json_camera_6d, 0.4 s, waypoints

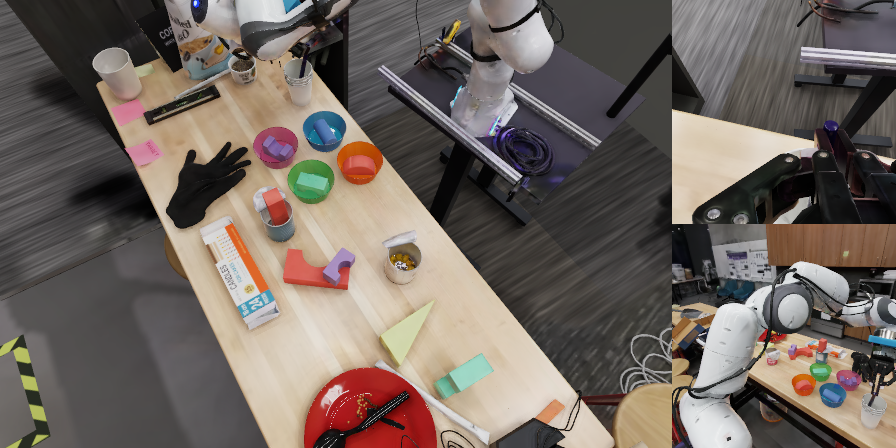R -84 -457 1123, 54 -8 84, 67 64 -37, 9. Camera 962, -1 -46 -89
{"arm": {"position": [-0.084, -0.457, 1.123], "rotation": [0.504, -0.764, -0.403, 0.672, 0.640, -0.374], "gripper": 0.009}}

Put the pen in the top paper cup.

{"arm": {"position": [-0.090, -0.459, 1.132], "rotation": [0.520, -0.745, -0.417, 0.666, 0.660, -0.349], "gripper": 0.037}}
